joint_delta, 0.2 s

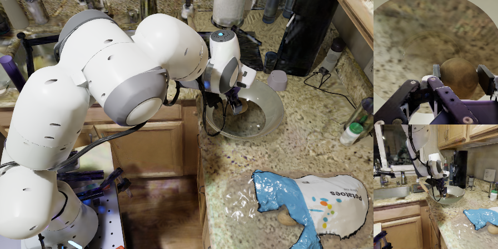R joints -3 31 27 -111 -37 149 49, 618 256 50, 23 -1 -97, 0 100 -1, 53. Camera 251 -358 863, 17 57 -80, 96 -29 0

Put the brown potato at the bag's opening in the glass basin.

R501510499509499504499460
